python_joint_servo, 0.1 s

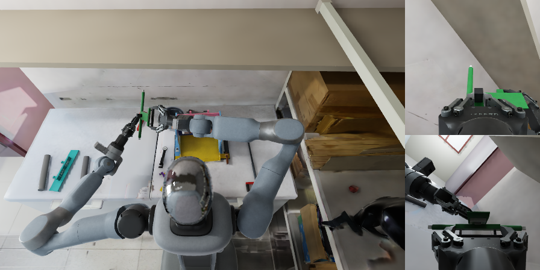R joints 59 63 -78 108 71 -9 4, 480 231 369, 39 88 -28, 73 -11 67, 88. L joints 117 -12 -71 -115 -120 -14 34, 502 291 352, 78 -53 34, -62 -54 57, 18. Camera -174 -43 1177, 56 1 -83, 1 -100 -1
right.servo_j([1.038, 1.104, -1.359, 1.888, 1.236, -0.156, 0.072])
right.gripper.move(0.088)
left.servo_j([2.034, -0.208, -1.237, -2.011, -2.093, -0.251, 0.593])
left.gripper.move(0.018)

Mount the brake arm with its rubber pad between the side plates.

right.servo_j([1.048, 1.091, -1.355, 1.902, 1.242, -0.161, 0.067])
right.gripper.move(0.047)
left.gripper.move(0.000)
